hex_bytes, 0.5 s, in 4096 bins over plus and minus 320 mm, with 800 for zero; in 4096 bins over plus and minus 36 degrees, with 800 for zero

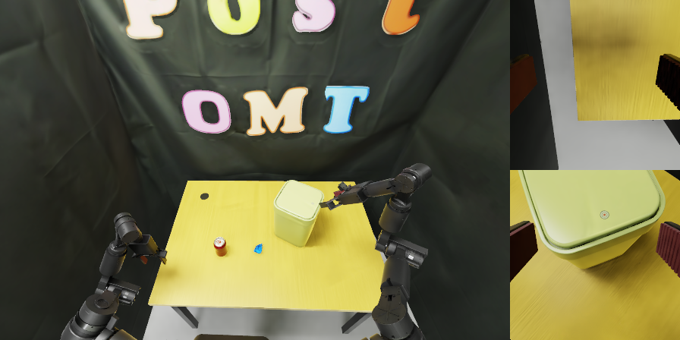R 295 811 616, -38 81 45, 78 2 62, 86. L -506 1089 469, 2 100 -2, 100 -2 -4, 86. Camera 1216, -2 71 71, 100 3 0

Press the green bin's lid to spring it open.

81685DABE7E064F7CE000800800800800800800000
